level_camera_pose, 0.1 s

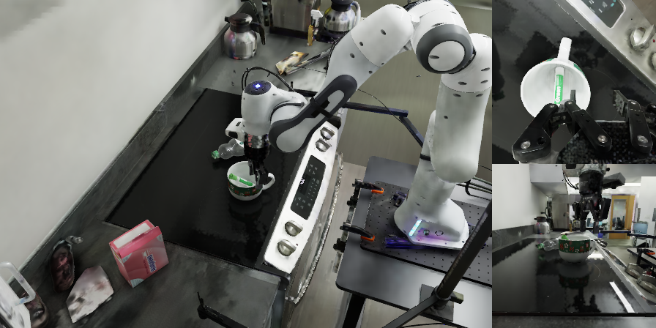R 28 962 914, 0 100 1, 31 1 -95, 55. Camera 1084, 0 70 71, 100 0 0
R507740478500600501531501405055

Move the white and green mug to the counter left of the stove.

R503752478500600500531500405054
